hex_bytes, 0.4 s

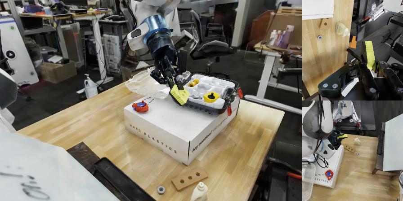R 64 238 482, 29 65 -71, 65 -68 -36, 14. Camera 538, -1 50 87, 100 3 0

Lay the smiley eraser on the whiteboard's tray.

60680595B7A86D38BFFF7
